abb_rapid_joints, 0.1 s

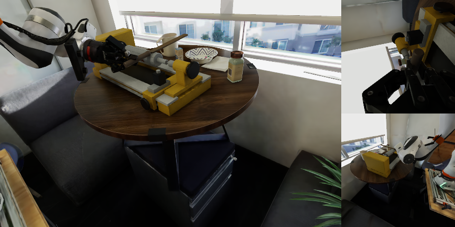R joints 5 9 14 -134 -92 103 62, 569 -58 138, 46 -86 -22, 4 27 -96, 20. Camera 218 -588 370, 54 59 -60, 67 -73 -11
MoveAbsJ [4.9,9.5,14.1,-134.1,-92.2,103.3,62.0], vmax, fine, tool0;
g_MoveTo 19.8;

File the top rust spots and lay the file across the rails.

MoveAbsJ [5.2,4.4,14.8,-136.8,-89.8,103.9,57.7], vmax, fine, tool0;
g_MoveTo 0.1;
